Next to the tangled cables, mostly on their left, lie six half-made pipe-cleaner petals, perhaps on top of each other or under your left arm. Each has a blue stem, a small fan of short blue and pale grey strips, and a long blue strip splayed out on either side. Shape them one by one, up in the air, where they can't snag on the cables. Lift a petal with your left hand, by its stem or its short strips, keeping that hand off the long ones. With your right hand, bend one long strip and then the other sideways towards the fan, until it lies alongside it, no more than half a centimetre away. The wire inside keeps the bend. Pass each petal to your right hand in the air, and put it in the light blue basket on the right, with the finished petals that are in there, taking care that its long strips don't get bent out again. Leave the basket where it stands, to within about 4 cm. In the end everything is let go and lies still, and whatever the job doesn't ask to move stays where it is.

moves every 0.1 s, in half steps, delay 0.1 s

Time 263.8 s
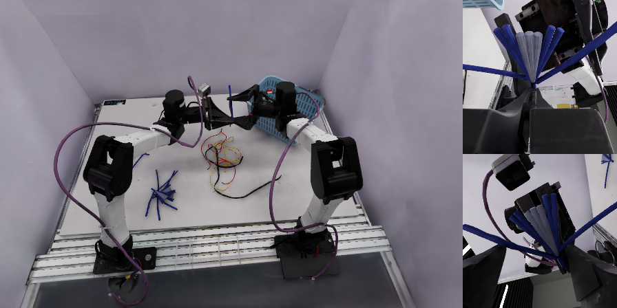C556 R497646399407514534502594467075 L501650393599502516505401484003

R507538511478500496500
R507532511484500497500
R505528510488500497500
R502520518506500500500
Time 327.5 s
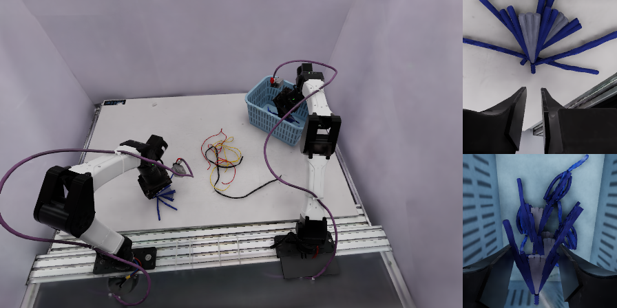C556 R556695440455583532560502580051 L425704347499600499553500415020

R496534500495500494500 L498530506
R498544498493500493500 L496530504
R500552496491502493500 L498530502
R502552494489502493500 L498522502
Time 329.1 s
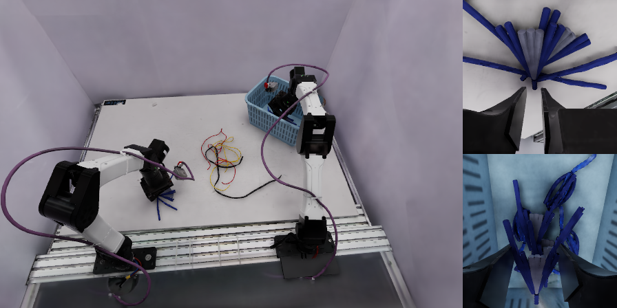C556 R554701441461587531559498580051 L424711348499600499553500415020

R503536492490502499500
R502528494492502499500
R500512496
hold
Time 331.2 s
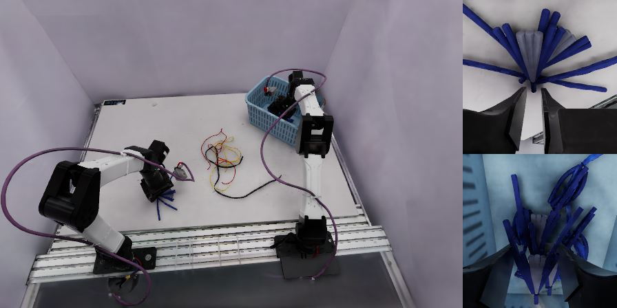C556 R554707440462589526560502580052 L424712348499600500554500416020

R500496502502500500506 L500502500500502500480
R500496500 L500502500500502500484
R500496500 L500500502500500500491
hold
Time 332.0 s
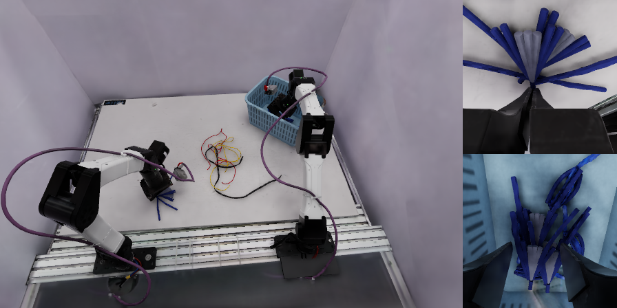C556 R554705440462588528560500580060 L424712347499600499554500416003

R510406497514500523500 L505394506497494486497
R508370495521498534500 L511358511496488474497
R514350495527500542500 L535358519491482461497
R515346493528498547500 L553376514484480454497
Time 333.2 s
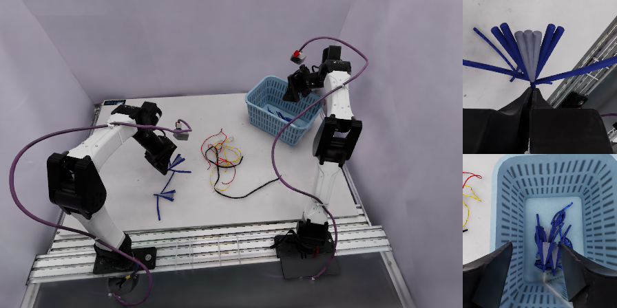C556 R555660436431554548561508579060 L443682360540591492561467429003

R464472471485498537500 L564452523485478461497
R460480469481498539506 L570448530484478456497
R455484464477498540506 L576446532482476452497
R462492469479498534505 L566450530485480459497
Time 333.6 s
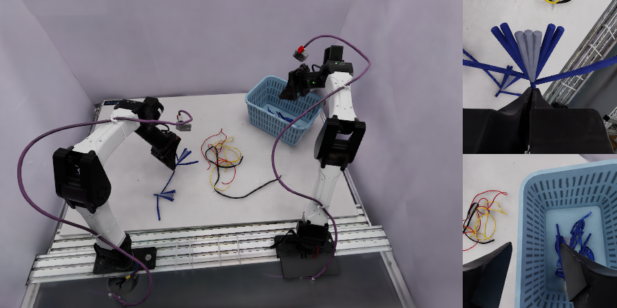C556 R549656431423545545559524577063 L451678363554584489561453437003

R461486467477498534500 L569446534486478455497
R453482466477498538500 L577442541486476451497
R458488468479496532500 L567446540492480457497
R451486464477496534505 L574442546492480453497
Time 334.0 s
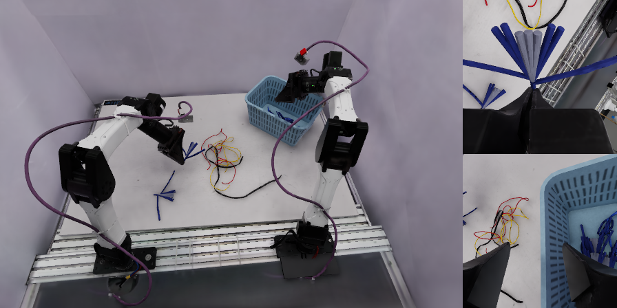C556 R545655425418539542556542571065 L459674367567573489559438448003

R447482465479496536505 L578436551490478449497
R456488470481496533500 L569440544494482455497
R452484468479494534500 L576436546494482451497
R450480470479494538500 L582432547492482449497
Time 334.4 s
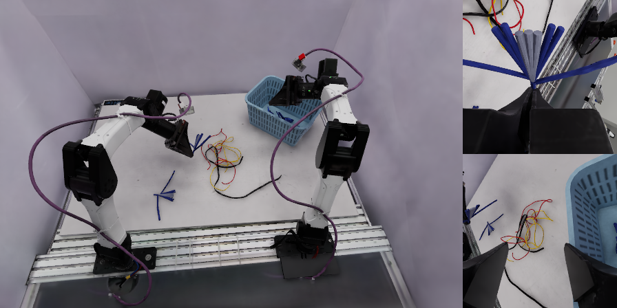C556 R538655419413532538550558565070 L466671372578562494554427457003

R460488475481494531500 L569442538494486455497
R454486468477496534505 L569444536492486455497
R452478470479496536505 L569440540490486453497
R445484457472496542506 L575432542492484449497
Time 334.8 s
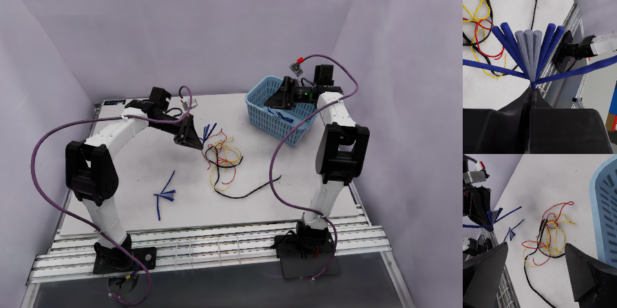C556 R532654414410523536541572557073 L475667378587549499545418466003

R443476457472494544500 L579424545494486447497
R445472463476494542500 L573418542498488450497
R451470468477496538500 L569408542502488452497
R456470470481498535500 L559412537504490456497
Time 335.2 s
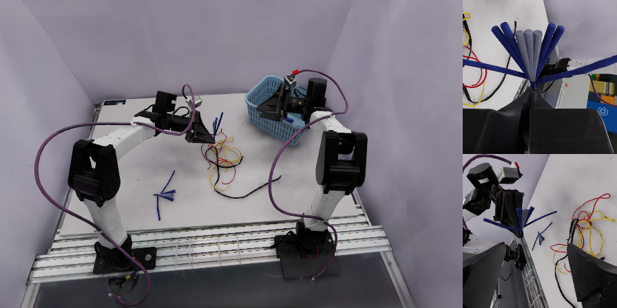C556 R524654406406511533525587542077 L485664384594533506533408477003

R458468472483498533500 L553422533501492458497
R464472475486500529506 L548436528501492464497
R469476481488502525506 L542448528501492468497
R481482492492504519500 L528458520502494476497
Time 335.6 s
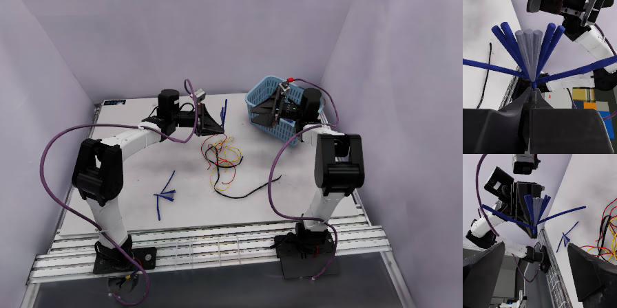C556 R517652400405500530510594532080 L493657388598517511519404481003

R484484497493504515500 L522460520506494480497
R486488501495506514500 L519464518505494482497
R484496501493506513500 L519468518505494484497
R488502503493506509500 L515474513505496486497
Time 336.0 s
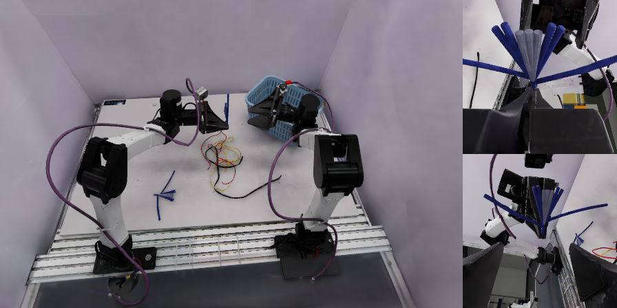C556 R514649397404494529503596528082 L497654390599510513512402484003

R490502505493506509500 L515474511507496489497
R491502507493508509500 L515472513507494489497
R488504505493508509500 L517470513507494487497
R488504505493508509500 L517472513507494487497
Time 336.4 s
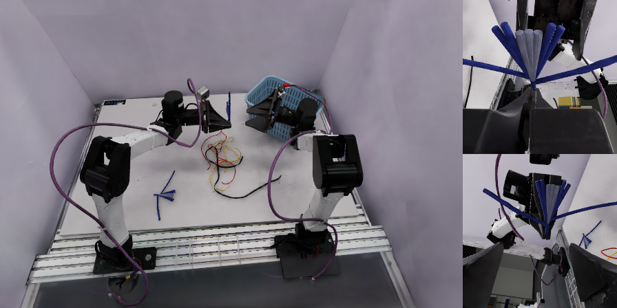C556 R513649395405492529499597525082 L499653391599507514509401486003

R491504509495508508500 L511474513509496489497
R497502514498508506500 L505474510511496491497
R501502516500508504500 L501474508511498493497
R501504516500506502500 L501474508511498493497
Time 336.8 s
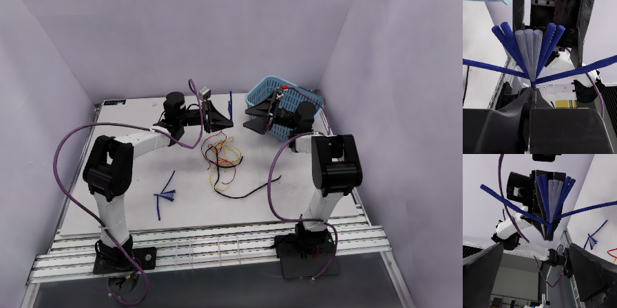C556 R511649394405490529497597522082 L500653392599505515507401487003

R501506516500506502500 L501476506510498495497
R499508514500506502500 L501476506510498495497
R499508512 L501478506510498495497
R499510510 L501480506508498495497
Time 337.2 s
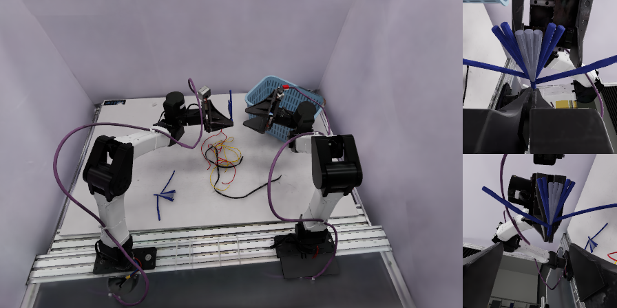C556 R511648394406489531496597524082 L500652392599504516506401486003

R499512508 L502484504506498497497
R500512504 L500488504
R500508502 L500494502
hold
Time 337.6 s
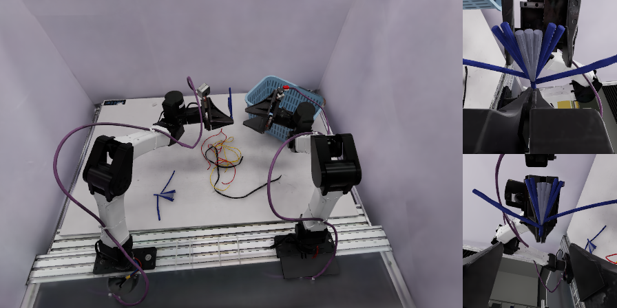C556 R511649396406489533496597523082 L500650393599501517504402483003

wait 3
R484502499500496498500
R468504499
R454504498502494498500
R450502502504494498500
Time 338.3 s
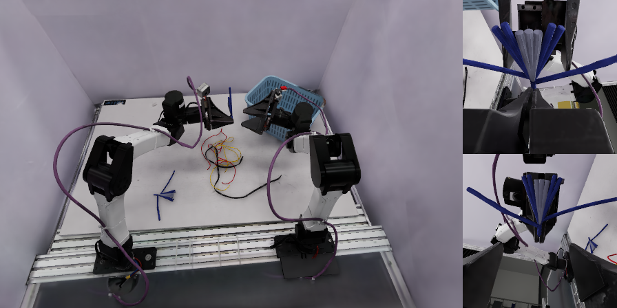C556 R508650395405489530496597522082 L500650393599501517504402482003

R453498506
R455492508506502499500
R464488517492504497500
R474486526478504494500
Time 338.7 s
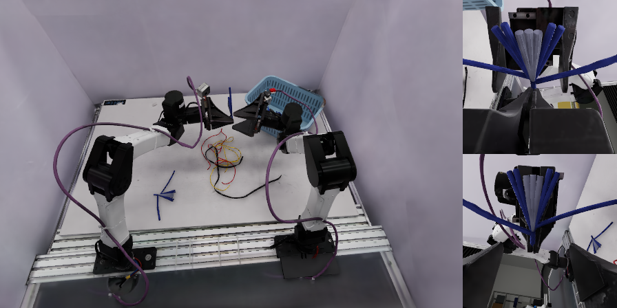C556 R500652393404490527495598520082 L500650393599501517504402482003

R485482535465506491500
R493482538457506488500
R495484532451504488494
R496484526449502488494
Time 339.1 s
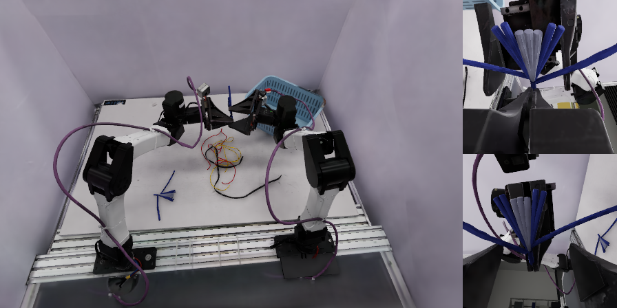C556 R498652397404497529498600505082 L500650393599501517504402483003

R496484520447500488490
R497484516447500488494
R500486506461498491493
R500492498474498494500
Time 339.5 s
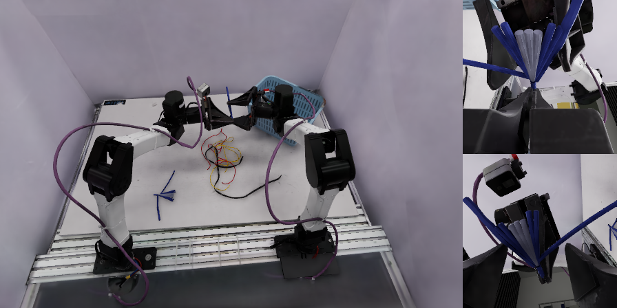C556 R497651402405511530504597477071 L500650393599501517504402483003

R501494492486498497500
R501492492492498497500
R500488494 L500494498
R500488494 L500492498
